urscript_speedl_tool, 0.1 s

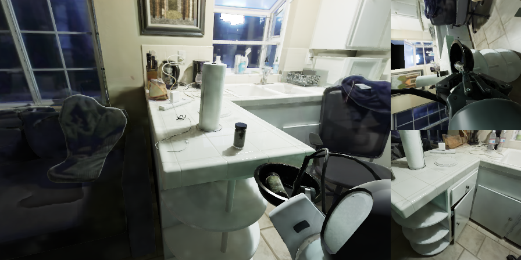R 239 332 346, 25 35 90, -10 94 -33, 3. Camera 657, 1 40 92, 100 -2 0

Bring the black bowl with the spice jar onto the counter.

speedl(in_tool([-0.006, -0.163, 0.022, 0.00, 0.00, 0.00]), a=5)
rq_move(255)
